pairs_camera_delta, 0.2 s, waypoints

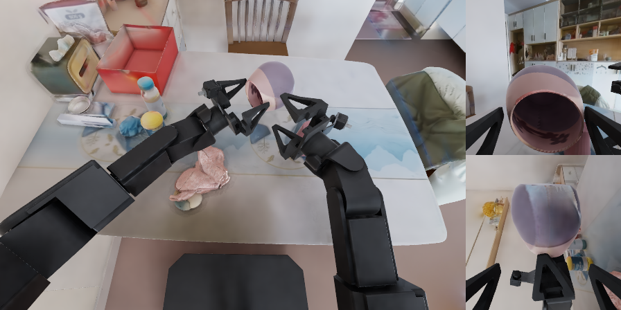R 108 -90 462, -59 -70 41, 0 50 86, 99. L 49 -145 494, 82 -56 5, 53 73 -43, 91. Base. Camera 573, 1 -50 -86

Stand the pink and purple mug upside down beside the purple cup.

R: rotation rx=+0.1 ry=-0.1 rz=-0.7 grip=+1 | L: position x=+0 y=-3 z=-1 rotation rx=+0.0 ry=+0.0 rz=-0.1 grip=-11 | base forward=+0 left=+0 turn_left=+0.0
